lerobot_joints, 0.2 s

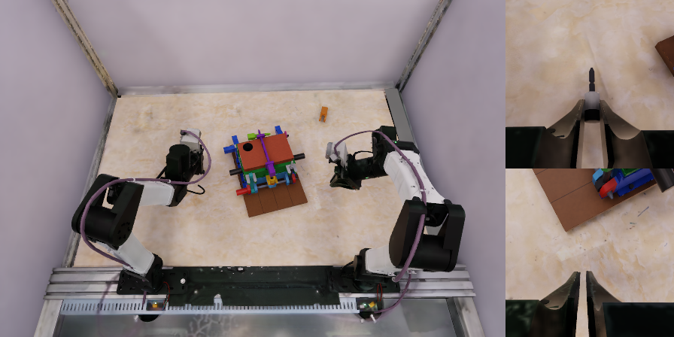R joints -7 81 56 -58 -48 -81, 262 -232 116, 18 74 -65, 97 -24 0, 6. L joints -18 95 32 38 -8 -3, 402 193 53, 90 -16 -42, -17 -99 0, 15. Camera -159 -17 945, 49 3 -87, 0 -100 -3
{"right_j1.pos": -7.3, "right_j2.pos": 81.2, "right_j3.pos": 56.4, "right_j4.pos": -58.3, "right_j5.pos": -48.5, "right_j6.pos": -81.1, "right_grip.pos": 7, "left_j1.pos": -18.5, "left_j2.pos": 94.9, "left_j3.pos": 32.3, "left_j4.pos": 37.9, "left_j5.pos": -7.7, "left_j6.pos": -3.2, "left_grip.pos": 17}

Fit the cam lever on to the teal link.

{"right_j1.pos": -6.1, "right_j2.pos": 81.7, "right_j3.pos": 56.0, "right_j4.pos": -43.7, "right_j5.pos": -45.7, "right_j6.pos": -63.7, "right_grip.pos": 53, "left_j1.pos": -18.5, "left_j2.pos": 94.9, "left_j3.pos": 32.3, "left_j4.pos": 37.9, "left_j5.pos": -7.7, "left_j6.pos": -3.2, "left_grip.pos": 0}
